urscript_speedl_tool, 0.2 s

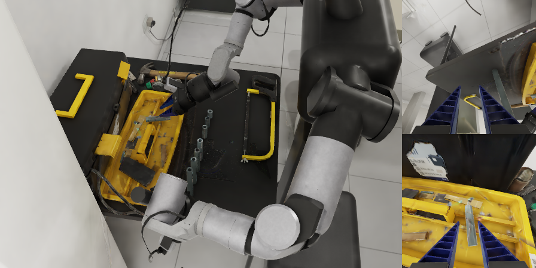R -141 1004 916, -83 56 -3, -4 1 100, 37. L -4 960 471, 23 92 32, -81 -1 59, 37. Camera 1080, 1 78 63, 100 -1 0

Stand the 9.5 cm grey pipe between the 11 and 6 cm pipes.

speedl(in_tool([-0.012, 0.003, 0.025, 0.15, 0.12, -0.09]), a=5) # right
rq_move(162) # right
speedl(in_tool([0.000, 0.000, 0.000, 0.00, 0.00, 0.00]), a=5) # left
rq_move(161) # left
